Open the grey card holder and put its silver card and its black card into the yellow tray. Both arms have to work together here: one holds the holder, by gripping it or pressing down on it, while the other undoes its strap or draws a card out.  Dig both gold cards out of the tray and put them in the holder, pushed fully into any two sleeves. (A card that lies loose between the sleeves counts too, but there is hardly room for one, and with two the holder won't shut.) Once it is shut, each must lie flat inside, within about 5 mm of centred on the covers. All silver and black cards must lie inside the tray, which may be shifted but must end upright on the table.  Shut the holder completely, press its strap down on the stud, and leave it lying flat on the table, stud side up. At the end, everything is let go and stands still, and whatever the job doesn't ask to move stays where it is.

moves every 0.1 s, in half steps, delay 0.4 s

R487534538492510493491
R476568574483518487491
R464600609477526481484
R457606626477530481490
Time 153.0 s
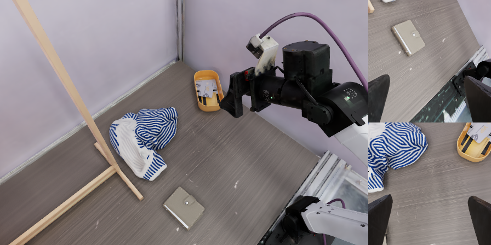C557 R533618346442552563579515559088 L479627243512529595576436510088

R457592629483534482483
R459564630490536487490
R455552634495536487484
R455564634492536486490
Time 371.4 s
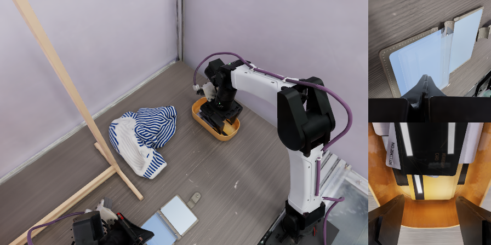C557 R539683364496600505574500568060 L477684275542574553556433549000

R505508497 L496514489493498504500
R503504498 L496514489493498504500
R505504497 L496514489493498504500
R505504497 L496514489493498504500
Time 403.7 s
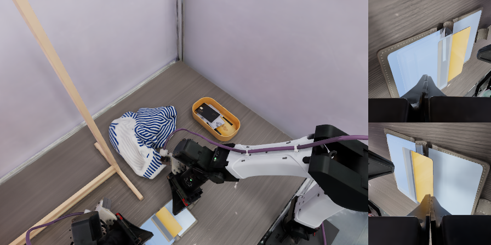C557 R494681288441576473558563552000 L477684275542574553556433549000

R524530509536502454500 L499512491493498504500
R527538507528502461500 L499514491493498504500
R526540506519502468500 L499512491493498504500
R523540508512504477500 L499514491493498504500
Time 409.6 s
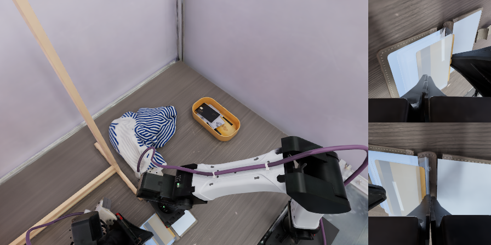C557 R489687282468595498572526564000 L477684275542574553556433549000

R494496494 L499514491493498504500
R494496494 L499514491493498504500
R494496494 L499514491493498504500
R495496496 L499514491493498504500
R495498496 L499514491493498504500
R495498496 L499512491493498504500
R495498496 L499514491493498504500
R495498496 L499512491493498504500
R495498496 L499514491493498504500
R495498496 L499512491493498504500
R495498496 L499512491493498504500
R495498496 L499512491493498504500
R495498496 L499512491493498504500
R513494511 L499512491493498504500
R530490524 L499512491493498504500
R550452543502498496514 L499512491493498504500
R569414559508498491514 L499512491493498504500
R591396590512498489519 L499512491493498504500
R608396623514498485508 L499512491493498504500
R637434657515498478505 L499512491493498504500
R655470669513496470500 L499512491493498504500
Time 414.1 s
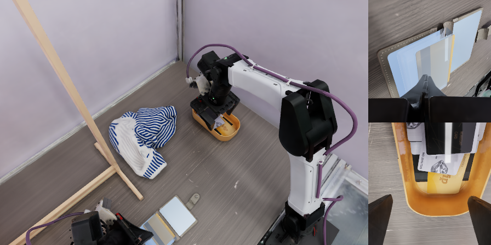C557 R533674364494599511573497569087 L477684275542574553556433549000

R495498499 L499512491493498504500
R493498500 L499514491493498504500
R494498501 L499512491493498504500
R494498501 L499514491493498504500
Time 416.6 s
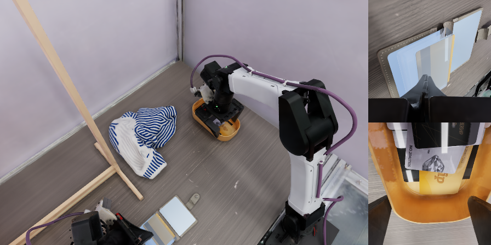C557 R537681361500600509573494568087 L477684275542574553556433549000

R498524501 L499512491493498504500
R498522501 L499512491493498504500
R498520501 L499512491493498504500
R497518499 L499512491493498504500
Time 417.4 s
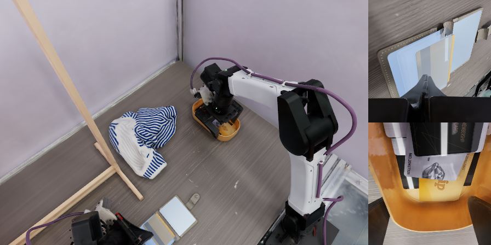C557 R537684362499599510573494568087 L477684275542574553556433549000

L499512491493498504500
L499512491493498504500
L499512491493498504500
L499512491493498504500
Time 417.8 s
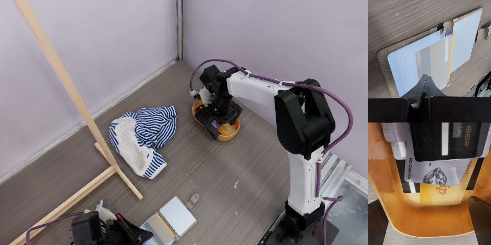C557 R537686361499600508573495568087 L477684275542574553556433549000

L499512491493498504500
R500500500 L499512491493498504500
R501502502 L499512491493498504500
R503502501 L499512491493498504500
R504504502 L499514491493498504500
R503506501 L499512491493498504500
R503508501 L499512491493498504500
R503510501 L499512491493498504500
R501512502 L499512491493498504500
R502512503 L499514491493498504500
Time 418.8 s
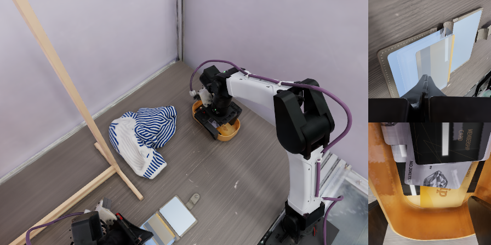C557 R537686362499600509573495568087 L477684275542574553556433549000

R502514503 L499514491493498504500
R503512501 L499512491493498504500
R503508501 L499512491493498504500
R503506501 L499512491493498504500
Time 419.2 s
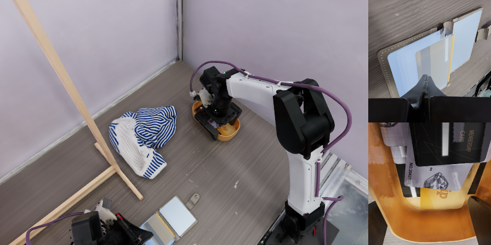C557 R537687362499600509573495568087 L477684275542574553556433549000

R501504502 L499514491493498504500
R501504502 L499512491493498504500
R503504501 L499512491493498504500
R501504502 L499512491493498504500
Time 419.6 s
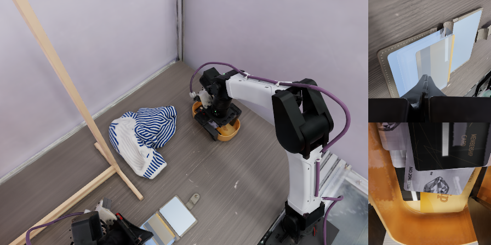C557 R537688362499600509573495568087 L477684275542574553556433549000

R501504502 L499512491493498504500
L499514491493498504500
L499514491493498504500
L499512491493498504500
L499512491493498504500
L499512491493498504500
L499512491493498504500
R501502502500500500495 L499512491493498504500
R501502502500500500495 L499512491493498504500
R501502502500500500490 L499512491493498504500
R499502498498498501491 L499512491493498504500
R499502498498498501493 L499512491493498504500
L499512491493498504500
L499512491493498504500
L499514491493498504500
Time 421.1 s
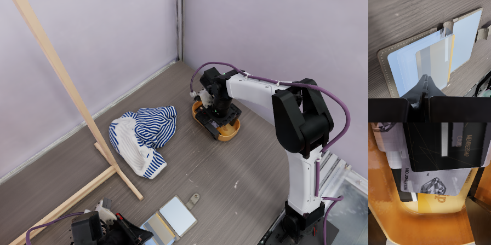C557 R537688362499600509573494568080 L477684275542574553556433549000

L499514491493498504500
L499512491493498504500
L499512491493498504500
L499512491493498504500
L499512491493498504500
L499512491493498504500
L499512491493498504500
L499514491493498504500
L499512491493498504500
R499502498498498501494 L499512491493498504500
R499502498498498501494 L499514491493498504500
R499502498498498501494 L499514491493498504500
L499514491493498504500
L499512491493498504500
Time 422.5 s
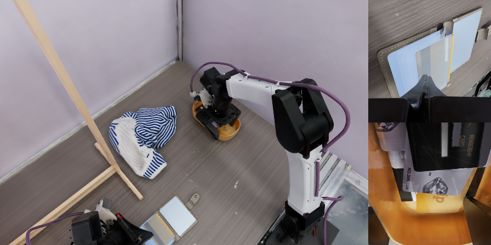C557 R537688362499600509573494568076 L477684275542574553556433549000

L499512491493498504500
L499512491493498504500
L499512491493498504500
L499514491493498504500
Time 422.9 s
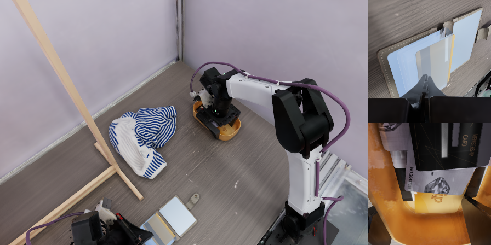C557 R537688362499600509573494568072 L477684275542574553556433549000

L499514491493498504500
L499512491493498504500
L499514491493498504500
L499512491493498504500
L499514491493498504500
L499512491493498504500
R499498498498498501504 L499514491493498504500
R500494500 L499512491493498504500
R500492500498498501507 L499512491493498504500
R503488501500498500505 L499512491493498504500
R503462501 L499512491493498504500
R503434501 L499512491493498504500
R502408503 L499514491493498504500
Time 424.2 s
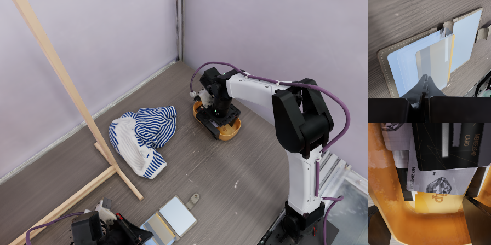C557 R537688362499600509573495568075 L477684275542574553556433549000

R500388504 L499512491493498504500
R502406499 L499512491493498504500
R507428492 L499514491493498504500
R508448486 L499512491493498504500
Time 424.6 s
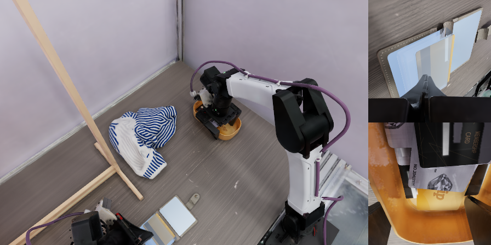C557 R537686362499600508573495568079 L477684275542574553556433549000

R506452490 L499512491493498504500
R502454496505498504500 L499512491493498504500
R502454499506498503500 L499512491493498504500
R499456503507500505500 L499514491493498504500
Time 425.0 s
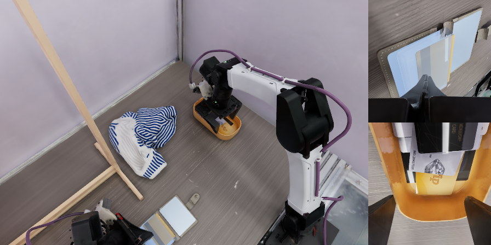C557 R537679363500600507573495568079 L477684275542574553556433549000

R498460504507500505500 L499512491493498504500
R498476504506500503500 L499512491493498504500
R498494501 L499514491493498504500
R500508500 L499514491493498504500
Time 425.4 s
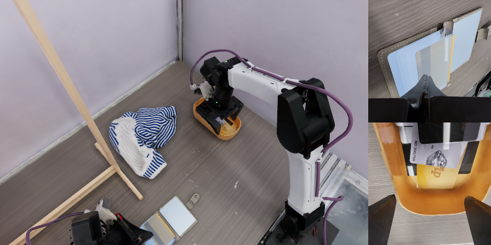C557 R537677362500600507573496569079 L477684275542574553556433549000

R502512499 L499512491493498504500
R500512500 L499512491493498504500
R500512500 L499514491493498504500
R500512500 L499512491493498504500
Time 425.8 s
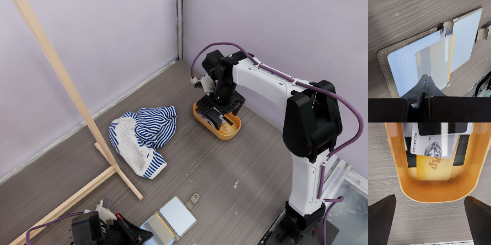C557 R537672363498599510573495568079 L477684275542574553556433549000

R500512500 L499512491493498504500
R500512500 L499514491493498504500
R500510500 L499512491493498504500
R502510499 L499512491493498504500
R501508497 L499514491493498504500
R501504497 L499512491493498504500
L499512491493498504500
L499512491493498504500
R503502501498502501494 L499514491493498504500
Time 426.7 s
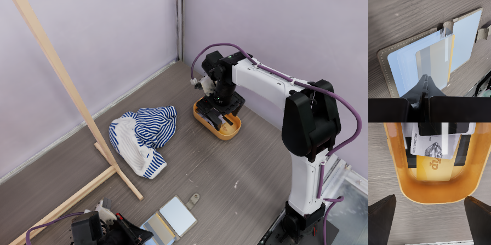C557 R537673363498600509573495568079 L477684275542574553556433549000

R506502503497504502494 L499514491493498504500
R508502507495508503489 L499512491493498504500
R510502510494510506492 L499512491493498504500
R507500512494510506489 L499512491493498504500
R504494514495510507491 L499514491493498504500
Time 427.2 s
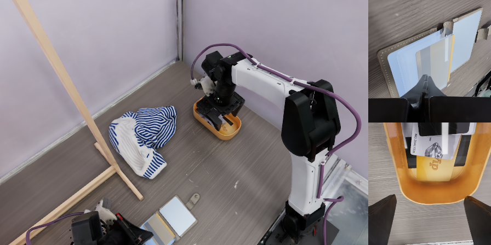C557 R537673363498600509573495568074 L477684275542574553556433549000

R498488513500508507494 L499514491493498504500
R497488506499506505500 L499512491493498504500
R495506503 L499512491493498504500
R495522503 L499514491493498504500
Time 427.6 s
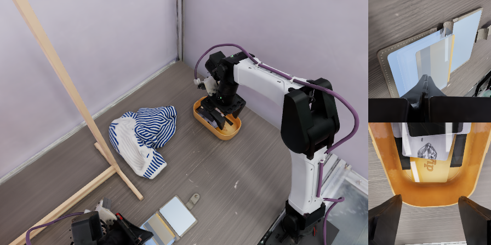C557 R540675364498600506575498566061 L477684275542574553556433549000

R495522503 L499512491493498504500
R496532500 L499512491493498504500
R497532502 L499514491493498504500
R497532502 L499512491493498504500
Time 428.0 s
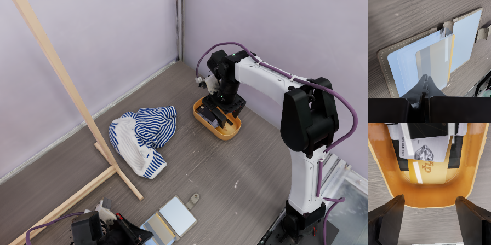C557 R540675364497600506576499565059 L477684275542574553556433549000

R497528502 L499512491493498504500
R497524502 L499512491493498504500
R497522502 L499512491493498504500
R497520502 L499512491493498504500
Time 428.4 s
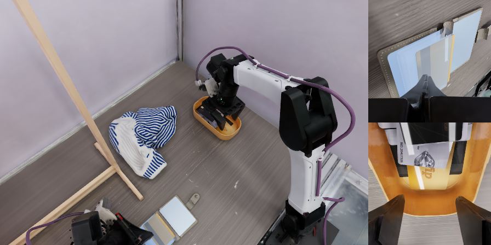C557 R540680364497600505576499565059 L477684275542574553556433549000

R497522502 L499514491493498504500
R497522502 L499512491493498504500
R498518501 L499512491493498504500
R497512499 L499514491493498504500
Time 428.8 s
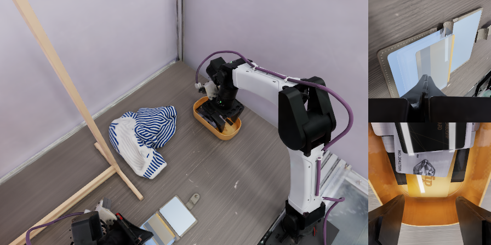C557 R540682364497600505576499565059 L477684275542574553556433549000

R497506499 L499514491493498504500
R497504499 L499512491493498504500
R497504499 L499512491493498504500
R499504498 L499514491493498504500
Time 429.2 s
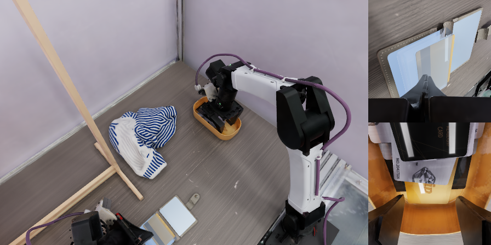C557 R540685364497600505576499565059 L477684275542574553556433549000

L499514491493498504500
L499514491493498504500
L499512491493498504500
L499514491493498504500
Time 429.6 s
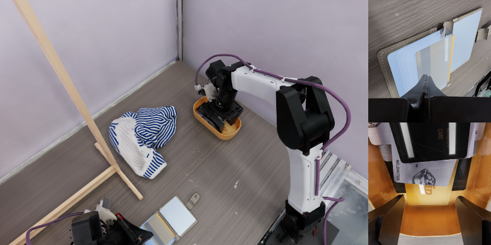C557 R539685365496600506576499565059 L477684275542574553556433549000

L499512491493498504500
L499514491493498504500
R500504500 L499512491493498504500
R500506500 L499514491493498504500
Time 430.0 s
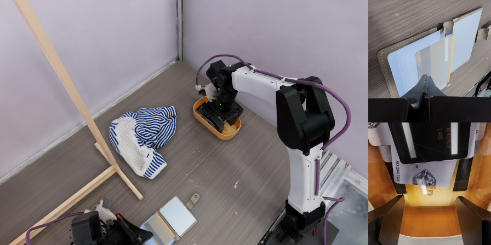C557 R539685364496600505577500564059 L477684275542574553556433549000

R500510500 L499512491493498504500
R498510501 L499514491493498504500
R498512501 L499512491493498504500
R498512501 L499512491493498504500
R498512501 L499512491493498504500
R498510501 L499512491493498504500
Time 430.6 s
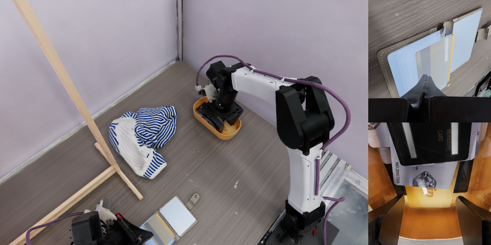C557 R539687364496600505577500564059 L477684275542574553556433549000

R498508501 L499512491493498504500
R498508501 L499514491493498504500
R498508501 L499514491493498504500
R498508501 L499512491493498504500
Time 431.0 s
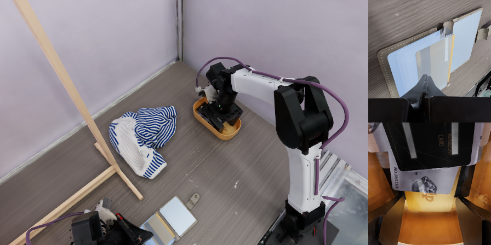C557 R539688364496600505577500563059 L477684275542574553556433549000

R498508501 L499512491493498504500
R498508501 L499512491493498504500
R498508501 L499514491493498504500
R498508501 L499512491493498504500
R498506501503500501495 L499514491493498504500
R498506501503500501495 L499512491493498504500
R498506501503500501495 L499512491493498504500
R496508500501500502490 L499514491493498504500
R496506500501500502495 L499512491493498504500
R496508500501500502492 L499514491493498504500
R496506500501500502495 L499512491493498504500
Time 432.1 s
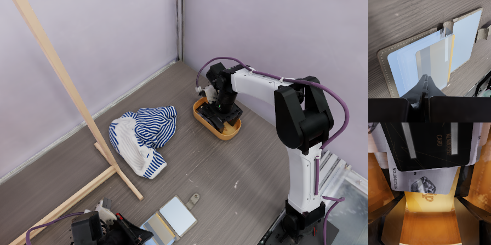C557 R540688364496600505577500563056 L477684275542574553556433549000

R496506500501500502495 L499514491493498504500
R496506500501500502505 L499512491493498504500
R497506499 L499512491493498504500
R496506500 L499514491493498504500
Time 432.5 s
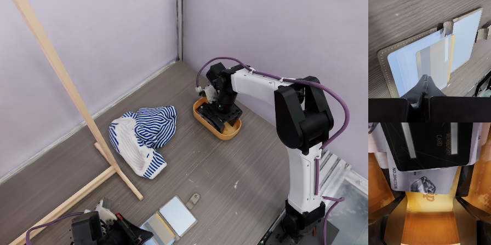C557 R540688364496600505577500563053 L477684275542574553556433549000

R497506499 L499514491493498504500
R496506500 L499514491493498504500
R496506500 L499512491493498504500
R496506500 L499512491493498504500
R496506500 L499514491493498504500
R496494500 L499514491493498504500
R497482499 L499514491493498504500
R496464500 L499512491493498504500
R496446500 L499514491493498504500
R495426503 L499514491493498504500
R496408505 L499512491493498504500
R496398505 L499512491493498504500
R497394499 L499512491493498504500
R500390496 L499512491493498504500
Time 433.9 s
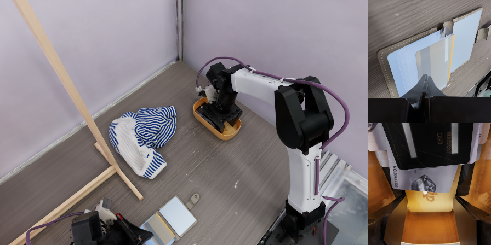C557 R540687364496600505578500563053 L477684275542574553556433549000

R501388495 L499512491493498504500
R502406492 L499514491493498504500
R502424492 L499512491493498504500
R479440440 L499514491493498504500
